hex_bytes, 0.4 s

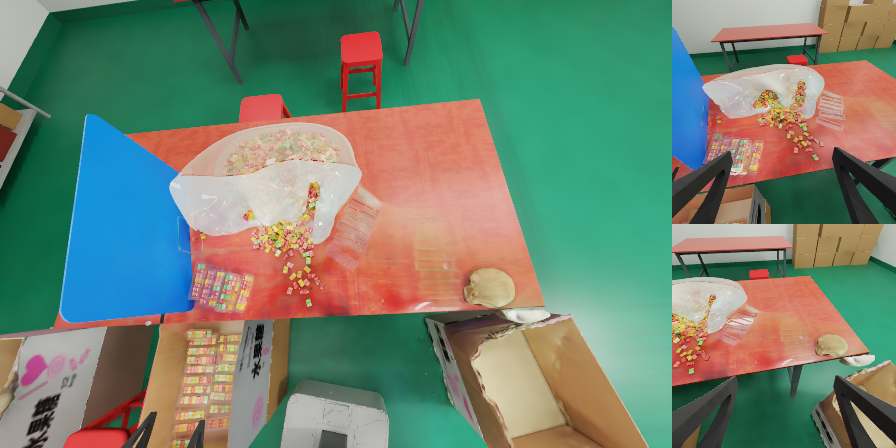R 188 454 -295, 13 40 91, 99 0 -14, 89. L -311 431 -216, 9 34 94, 99 2 -10, 90. Base. Head 0 40. Camera 840, -8 95 30, 100 8 0

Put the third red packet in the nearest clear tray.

8008008008008008000268008008008008008000168F47C0800800800
